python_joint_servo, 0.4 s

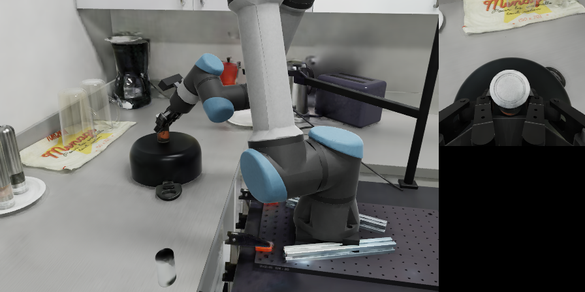R joints -235 -69 129 -184 -67 -30, 508 -327 171, 61 -20 -77, -31 -95 0, 37. Camera 98 818 622, 18 -90 -40, -98 -19 0
arm.servo_j([-4.101, -1.204, 2.251, -3.211, -1.176, -0.522])
arm.gripper.move(0.037)

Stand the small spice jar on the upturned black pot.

arm.servo_j([-4.101, -1.200, 2.251, -3.212, -1.176, -0.520])
arm.gripper.move(0.008)
